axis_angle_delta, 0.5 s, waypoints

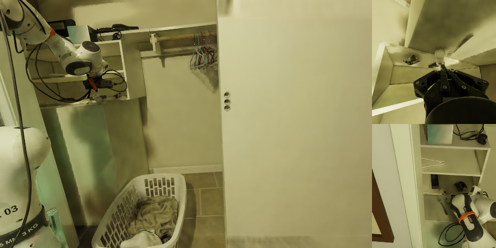R 541 -424 894, 82 -19 -54, 23 97 1, 0. Camera -593 -81 867, 70 -68 -23, -71 -70 -9

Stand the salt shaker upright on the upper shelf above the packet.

position: 1.7 -0.6 -0.2; rotation: -0.03 1.00 -0.02 14.2; gripper: 4.0
